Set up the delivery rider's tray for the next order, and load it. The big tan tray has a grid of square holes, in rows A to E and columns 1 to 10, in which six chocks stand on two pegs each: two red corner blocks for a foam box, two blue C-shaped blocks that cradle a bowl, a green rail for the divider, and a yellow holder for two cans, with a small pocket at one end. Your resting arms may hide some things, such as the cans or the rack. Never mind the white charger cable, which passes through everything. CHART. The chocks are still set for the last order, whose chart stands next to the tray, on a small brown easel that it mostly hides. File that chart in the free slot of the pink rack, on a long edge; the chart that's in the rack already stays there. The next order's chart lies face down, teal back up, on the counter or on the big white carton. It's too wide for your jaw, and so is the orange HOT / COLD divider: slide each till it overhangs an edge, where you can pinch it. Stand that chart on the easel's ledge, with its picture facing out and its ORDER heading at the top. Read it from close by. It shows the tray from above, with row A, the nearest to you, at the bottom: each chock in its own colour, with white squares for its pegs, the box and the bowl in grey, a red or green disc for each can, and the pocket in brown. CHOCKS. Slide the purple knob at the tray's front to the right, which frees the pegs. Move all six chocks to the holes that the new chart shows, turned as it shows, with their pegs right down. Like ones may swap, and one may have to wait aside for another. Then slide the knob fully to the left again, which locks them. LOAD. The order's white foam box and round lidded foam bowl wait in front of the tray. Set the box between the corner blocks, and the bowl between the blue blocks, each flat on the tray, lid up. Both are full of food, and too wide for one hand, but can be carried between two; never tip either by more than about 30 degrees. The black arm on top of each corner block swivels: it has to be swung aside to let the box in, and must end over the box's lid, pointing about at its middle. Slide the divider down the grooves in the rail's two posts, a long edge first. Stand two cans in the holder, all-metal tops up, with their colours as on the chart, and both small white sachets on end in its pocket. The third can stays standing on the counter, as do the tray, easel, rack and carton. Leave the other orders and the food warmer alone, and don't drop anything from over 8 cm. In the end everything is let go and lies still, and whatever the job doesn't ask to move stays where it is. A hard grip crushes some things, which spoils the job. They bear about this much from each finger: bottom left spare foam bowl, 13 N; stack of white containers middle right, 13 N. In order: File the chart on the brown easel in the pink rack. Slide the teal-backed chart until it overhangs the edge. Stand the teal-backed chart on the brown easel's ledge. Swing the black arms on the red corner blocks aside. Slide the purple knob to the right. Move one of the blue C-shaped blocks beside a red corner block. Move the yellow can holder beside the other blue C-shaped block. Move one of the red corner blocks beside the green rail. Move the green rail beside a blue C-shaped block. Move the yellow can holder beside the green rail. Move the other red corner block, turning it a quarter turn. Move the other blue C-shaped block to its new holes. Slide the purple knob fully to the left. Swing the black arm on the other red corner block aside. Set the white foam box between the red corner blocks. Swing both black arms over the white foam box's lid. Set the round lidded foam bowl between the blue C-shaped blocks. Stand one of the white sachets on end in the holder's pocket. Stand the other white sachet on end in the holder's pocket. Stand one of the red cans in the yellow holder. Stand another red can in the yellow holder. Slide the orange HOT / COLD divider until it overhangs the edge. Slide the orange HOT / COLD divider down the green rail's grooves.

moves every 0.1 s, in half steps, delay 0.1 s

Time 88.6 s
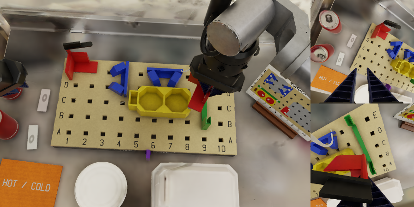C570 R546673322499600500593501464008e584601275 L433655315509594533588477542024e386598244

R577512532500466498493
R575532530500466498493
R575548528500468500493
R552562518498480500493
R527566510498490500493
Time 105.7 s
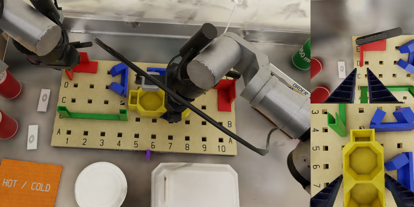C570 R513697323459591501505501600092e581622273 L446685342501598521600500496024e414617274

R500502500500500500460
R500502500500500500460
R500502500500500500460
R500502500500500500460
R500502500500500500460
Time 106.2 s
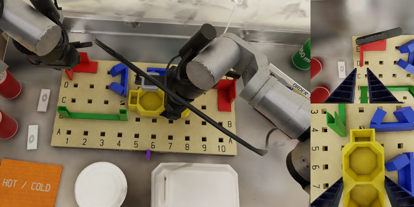C570 R513698323459591501505501600077e580622273 L446685342501598521600500496024e414617274

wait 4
R498490502
R496478504
R496464504
R497456506
R498446504
R498440504
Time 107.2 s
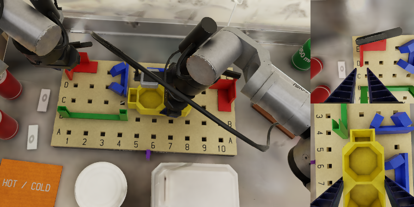C570 R513691323460592501505502600077e581618274 L446685342500598521600500496024e414617274

R493428487
R487418467
R471432436
R459450417
R441476413
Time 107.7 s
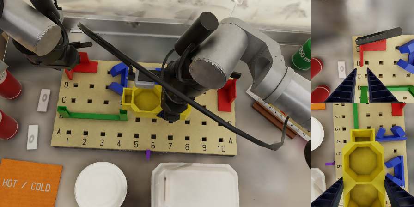C570 R507676311460591501506502600077e583613274 L446685342500598521600500496024e414617274

R430490423e477514508
R409500439e445522517
R398504456
R394506483
R392506501
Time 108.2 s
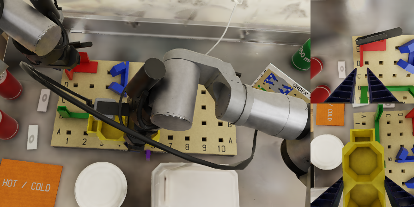C570 R484677297460591501504501600077e571615276 L446685342500598521600500496024e414617274

R397504516
R403504522
R436512521
R463520515
R487532511
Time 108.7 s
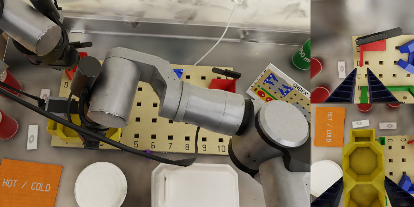C570 R464681301460592501505501600077e551616278 L446685342500598521600500496024e414617274

R494536504
R500540502
R500538500
R500520498
R500504500
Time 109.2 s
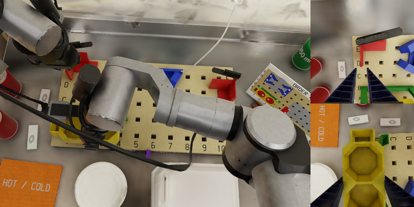C570 R464690301460592501505501600077e549620277 L446685342500598521600500496024e414617274

R496496500
R496496500
R498496502
R498496502
R498496502
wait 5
R502506500
R502514500
R504520498
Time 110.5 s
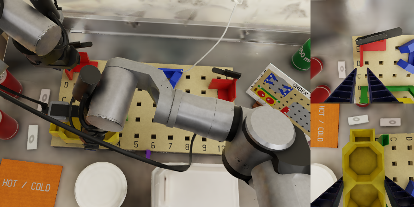C570 R463690302459591502505500600077e549621276 L446685342500598521600500496024e414617274

R504520498
R504522496
R503524494
R504518496e504494502
R504514498e502492502
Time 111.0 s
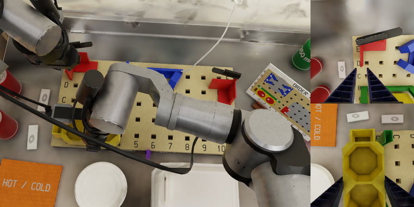C570 R464694301459591501505501600077e550622276 L446685342500598521600500496024e414617274

R504514500
R502518500
R500520500
R500518500
R502512500
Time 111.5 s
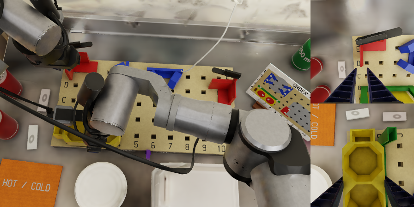C570 R464697301459591501505501600077e549622276 L446685342500598521600500496024e414617274

R502508500
R502506500
R502504500
R502504500
R502506500
R502504500
R502504500
R502504500
R502504500
R502504500
R502504500
R502504500
R502504500500500500516
R502504500500500500516
R502504498500500500514
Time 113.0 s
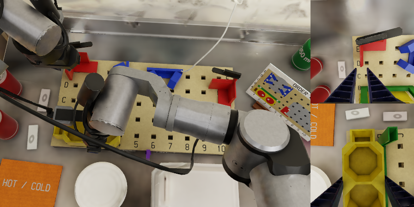C570 R463698302459591502505500600090e549623276 L446685342500598521600500496024e414617274

R504504498
R502502498
hold
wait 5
R510476499
R522454498
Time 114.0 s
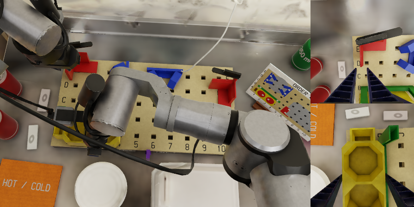C570 R465697301459591501505501600092e551622276 L446685342500598521600500496024e414617274

R528438504500504500500
R532436501500506500500
R561446509496526496500
R585456513490546495500
R598460516488554495500
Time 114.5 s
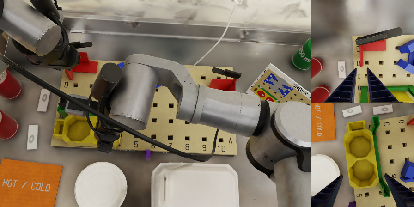C570 R479683303462592505526505597092e563615278 L446685342500598521600500496024e414617274

R597462514488556497500
R597462514490556497500
R597462514490554497500
R597462514490554499500
R600462516492556501500e570490474
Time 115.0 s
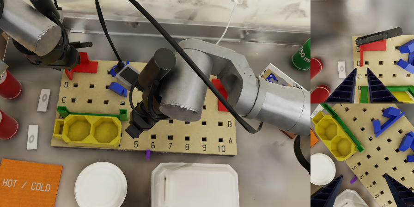C570 R506674307470594513571514569092e583610274 L446685342500598521600500496024e414617274

R600462516492556501500e568492470
R598462516494558502500
R598462516494558502500
R599464514494556502500
R600462516496558504500
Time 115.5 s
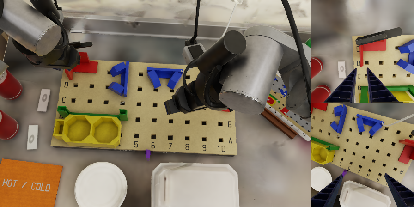C570 R532664311477595521596518521092e600605265 L446685342500598521600500496024e414617274

R602462516498558504500
R602462516498556504500
R600462516498556506500
R600464518499558508500
R602466518501560510500
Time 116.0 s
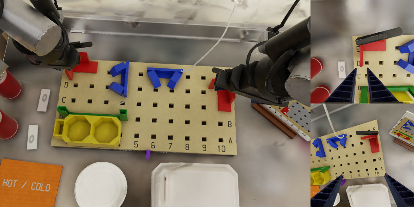C570 R559655315486595529592523468092e613599253 L446685342500598521600500496024e414617274

R584490515503548508500e531498457
R563514511502536506500e521510468
R530514504500518504500
R510502501
hold
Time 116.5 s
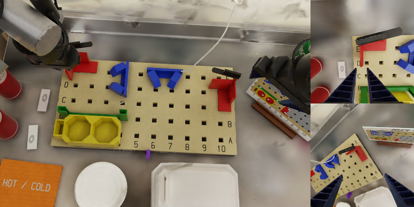C570 R572655317490594533579528445092e618598245 L446685342500598521600500496024e415617274

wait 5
L500516504
L499530508
L500534504
L498520500
L500516502
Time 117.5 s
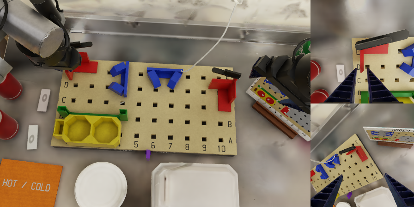C570 R572655317490594533579528445092e618598245 L446690344501598521600500496024e416619275

L500518504
L500518502
L498516500
L500518502
L500518502
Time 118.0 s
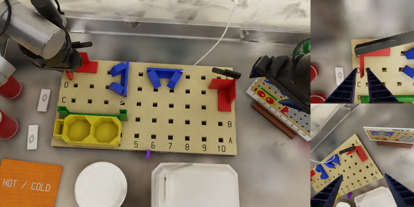C570 R572655317490594533579528445092e618598245 L446694345501598521600500496024e417620275

L500514500
L500508500500500500476
L502504498500500500476
L500502498500500500489
L500502498500500500493
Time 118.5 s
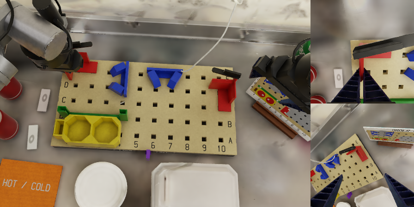C570 R572655317490594533579528445092e618598245 L446695345501598522600500496008e418621275

L500502498498500500493
L500502498498500500493
hold
hold
hold
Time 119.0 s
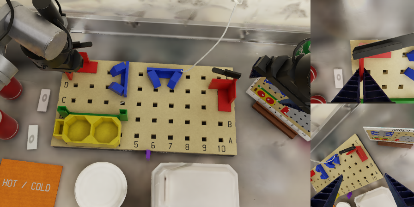C570 R572655317490594533579528445092e618598245 L446695345501598521600500496008e418621275

hold
L500490502
L500478506
L502464506
L502458506
L506450503502498500493
L510444499504494500493
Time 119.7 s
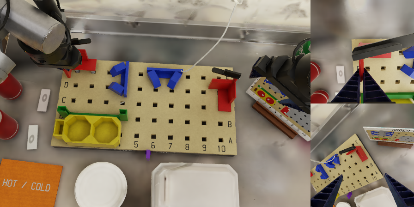C570 R572655317490594533579528445092e618598245 L445688344499598519600501498008e418618276

L535454483504482498493
L556470467502470498493
L565478463502468500493
L565478463502468500493
L563478461502468500493
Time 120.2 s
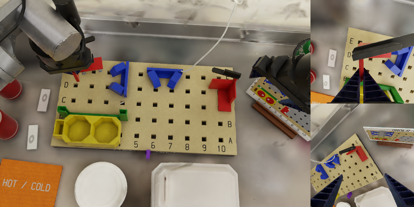C570 R572655317490594533579528445092e618598245 L457681336494598519597501526008e419616277

L561478461502466500493
L563476461504466500493e525480514
L563476461504468500493e527472516
L559478463502468500493
L561480461500466500493
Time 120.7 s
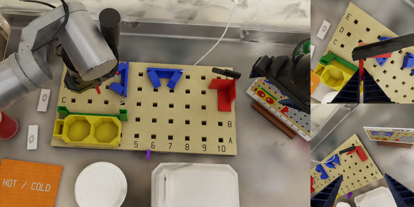C570 R572655317490594533579528445092e618598245 L472677325488598517582500558008e426614280

L563478459502466500493
L563478459502468500493e541470515
L563478459502468500493e541462515
L559478463502466500493
L559480459500466500493
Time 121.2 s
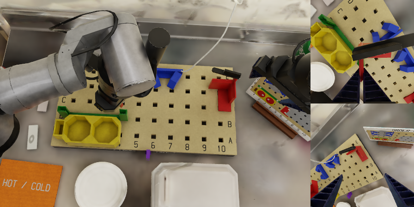C570 R572655317490594533579528445092e618598245 L488673314483598512557500582008e438610283

L559480459502466500493
L563482459502466498493e551468506
L561488459502466498493e548462504
L557498465502464502493
L559510459500466500493
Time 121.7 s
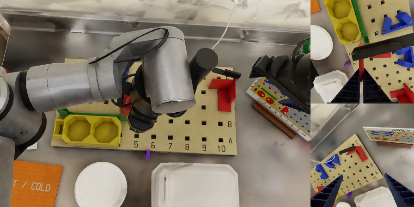C570 R572655317490594533579528445092e618598245 L503671302480598505526500597008e451607285

L553538462500468500493
L549564466502470500493e544508494
L532572477500482500493e528506496
L511564493502494502493
L504536500
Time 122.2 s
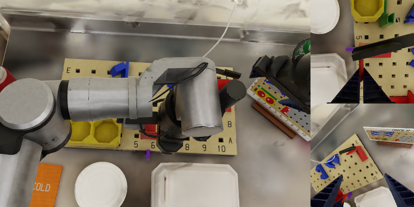C570 R572655317490594533579528445092e618598245 L512685296479598502504499600008e460610284

L502510498
L502498504
L502498502
L504496502
L504496502
L502498502
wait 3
L502506502
L502514502
L500518500
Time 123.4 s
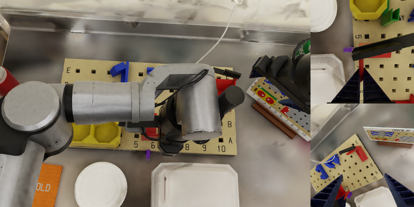C570 R572655317490594533579528445092e618598245 L513688296479598502504499600008e461611283

L496518498e500486502
L496520496e500482502
L494518502
L496514496
L498514498
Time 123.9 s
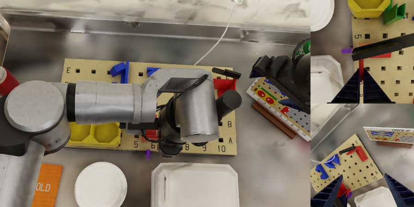C570 R572655317490594533579528445092e618598245 L513691295479598502504499600008e462610283

L498516500
L498518498e504496500
L498518500e504494500
L498514500
L498510498
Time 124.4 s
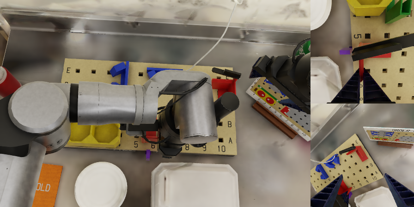C570 R572655317490594533579528445092e618598245 L513695296479598502504499600008e462610283

L498506498
L498504498
L498504498
L498504498
L498504498
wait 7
L498502500498498500516
L498502500498498500516
L500502498500500500512
hold
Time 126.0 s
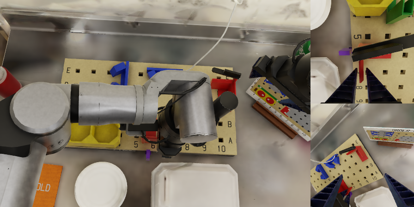C570 R572655317490594533579528445092e618598245 L513696295479598501504500600022e462610283

hold
hold
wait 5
L504476502
L510452501
L514438505500506498516
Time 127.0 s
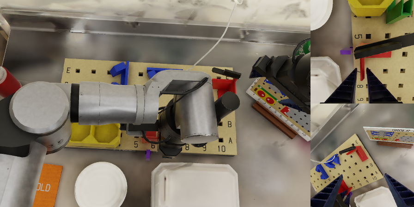C570 R572655317490594533579528445092e618598245 L514691295479598501504500600022e463609283

L515440507500510498516
L512468525500532494508
L509496541499554490500
L502508548501560492500
L504510544501560492500
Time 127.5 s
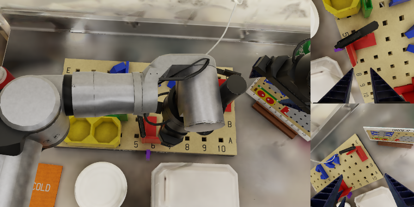C570 R572655317490594533579528445092e618598245 L517685303486599508540498592038e461605284

L504510544503560494500
L502510546504560496500
L502510546506560496500
L502512548508558497500
L502512544508558499500
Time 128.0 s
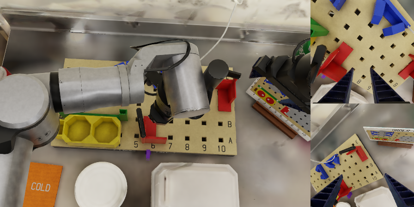C570 R572655317490594533579528445092e618598245 L519687314499598517584492554038e457606284

L502512544510560499500
L500510546512560501500
L502512546514558501500
L504510546514558503500e488522499
L500512546516558505500e488524499
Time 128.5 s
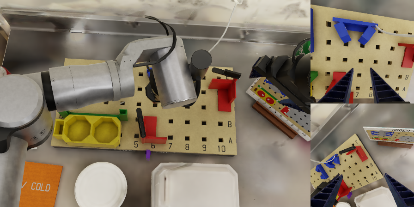C570 R572655317490594533579528445092e618598245 L520689327510596527599490497038e454608285

L505512542516556503500
L504510544518556505500
L499510540519550507500
L499510536517542507500
L498506520508522503500
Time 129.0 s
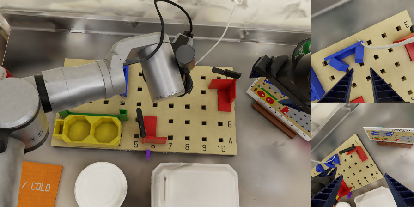C570 R572655317490594533579528445092e618598245 L522691337522591535585499448038e452611284

L495504506
hold
hold
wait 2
L502516504
L505528510
